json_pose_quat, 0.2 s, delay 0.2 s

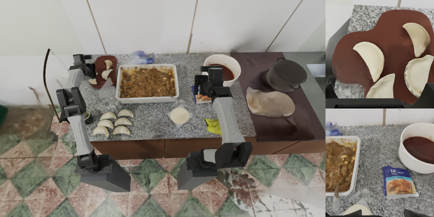R 339 -296 234, 75 3 -66, 2 -100 -2, 73. L 589 399 56, 65 5 -76, 8 -100 -1, 46. Camera -199 -46 992, 49 -3 -87, -4 -100 2
{"right": {"position": [0.339, -0.296, 0.234], "rotation": [0.013, -0.910, -0.004, -0.413], "gripper": 0.073}, "left": {"position": [0.589, 0.399, 0.056], "rotation": [0.016, -0.937, -0.035, -0.346], "gripper": 0.046}}

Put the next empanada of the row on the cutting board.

{"right": {"rotation": [0.013, -0.911, -0.004, -0.413]}, "left": {"position": [0.592, 0.391, 0.038], "rotation": [0.017, -0.938, -0.042, -0.344], "gripper": 0.044}}
